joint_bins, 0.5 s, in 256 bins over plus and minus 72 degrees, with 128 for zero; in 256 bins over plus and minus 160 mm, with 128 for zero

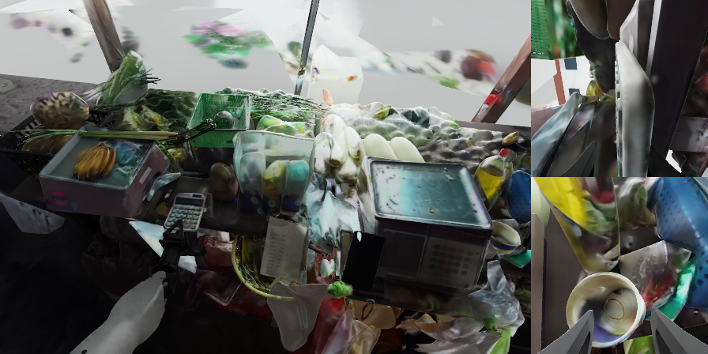R joints 2 -57 4 95 -69 -33 -20, 623 -546 102, 77 -13 -62, -17 -98 0, 44. L joints -4 32 -17 -67 -51 6 -36, 592 442 -91, 99 10 5, 5 0 -100, 32. Torso joints -88. Base. Head 10 47. Camera 145 70 685, 68 11 -73, 17 -98 1

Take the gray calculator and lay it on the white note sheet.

128 128 128 128 128 128 128 124 128 128 128 128 128 128 128 20 128 128 128 128 128 128
